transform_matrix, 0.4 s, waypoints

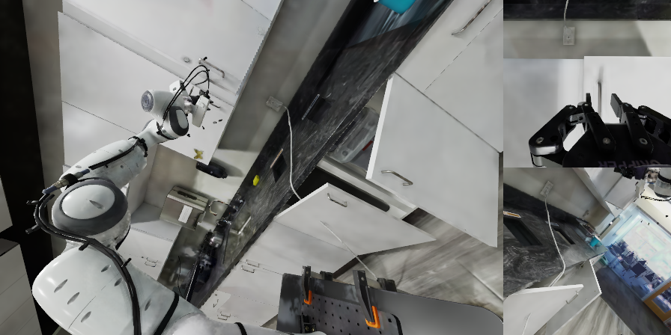R 819 148 569, 83 39 -40, -42 91 0, 38. Camera 132 -454 406, 57 79 -21, 24 -40 -89
matrix: -0.363 -0.420 0.832 0.819 -0.166 0.908 0.385 0.148 -0.917 0.001 -0.399 0.569; gripper: 0.038

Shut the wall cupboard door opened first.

matrix: -0.421 -0.426 0.801 0.744 -0.198 0.905 0.377 0.105 -0.885 0.000 -0.465 0.554; gripper: 0.000
